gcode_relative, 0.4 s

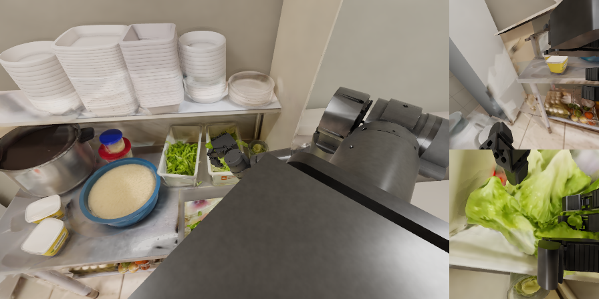R 480 -565 100, -7 -4 -100, -53 85 0, 64, tips -59 -53 144, -77 -130 143, -49 -140 138, -5 -90 64. L 437 390 193, 80 33 -50, 32 -94 -11, 129, tips -62 47 147, -95 192 126, -74 219 119, -11 105 32. Base. Head -48 48. Camera 36 -44 893, 43 -53 -73, -77 -64 1

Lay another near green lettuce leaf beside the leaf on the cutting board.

T1 G91 G1 X-4.1 Y1.9 Z-9.0 A-0.1 B-0.3 C0.1 S68.6
T1 M100 (middle) -3.5 -6.8 2.6
M100 (base) 0.0 0.0 -0.1
